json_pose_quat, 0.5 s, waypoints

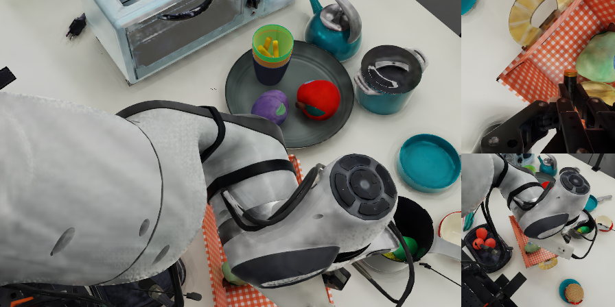R 502 -139 128, -4 9 -100, -25 96 9, 13. Camera 280 -258 960, 28 35 -89, 78 -63 0
{"arm": {"position": [0.502, -0.139, 0.128], "rotation": [0.014, 0.128, -0.991, -0.045], "gripper": 0.013}}

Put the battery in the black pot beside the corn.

{"arm": {"position": [0.491, -0.136, 0.135], "rotation": [0.025, 0.127, -0.990, -0.050], "gripper": 0.000}}
